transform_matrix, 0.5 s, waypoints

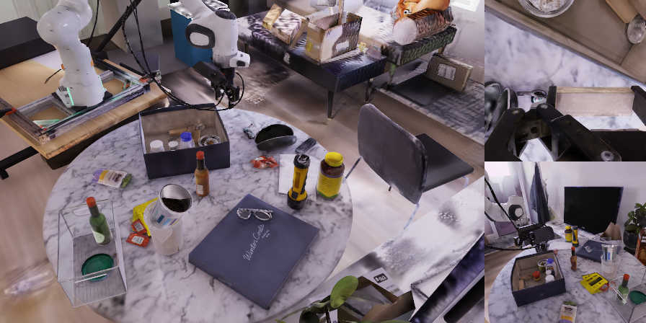R 529 281 165, -3 -2 -100, -99 14 2, 75. Camera 1427 -648 972, -50 57 -65, 75 66 0
matrix: -0.140 -0.990 -0.028 0.529 -0.990 0.141 -0.018 0.281 0.022 0.025 -0.999 0.165; gripper: 0.075

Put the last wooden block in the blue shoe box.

matrix: 0.520 -0.854 0.003 0.456 -0.854 -0.520 0.003 0.199 -0.001 -0.004 -1.000 0.164; gripper: 0.035
